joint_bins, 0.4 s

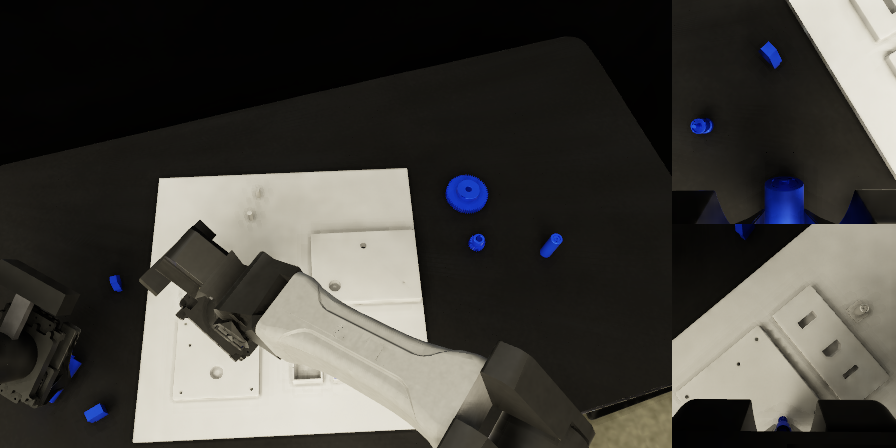R joints 39 125 101 -42 -2 4, 367 57 38, 29 29 -91, 59 -81 -6, 9. L joints 11 114 82 -45 19 53, 396 304 24, 27 -28 -92, -70 -71 0, 30. Camera 146 -5 777, 42 -12 -90, -29 -96 0

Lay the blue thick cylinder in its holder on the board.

132 130 127 130 138 128 0 128 128 128 128 128 128 63
